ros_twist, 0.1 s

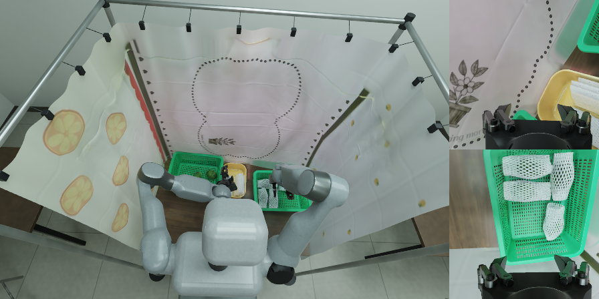R 394 -393 260, 10 -39 -91, 99 -2 11, 82. L 526 -44 211, 79 -17 -59, -60 -43 -68, 80. Camera -86 -4 1468, 52 0 -85, 3 -100 2

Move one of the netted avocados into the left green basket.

right_twist: {linear: {x: 0.174, y: -0.045, z: -0.202}, angular: {x: 0.38, y: -0.31, z: 0.05}}
right_gripper: {position: 0.081}
left_twist: {linear: {x: -0.024, y: 0.043, z: 0.009}, angular: {x: 0.51, y: 0.17, z: -0.52}}
left_gripper: {position: 0.079}
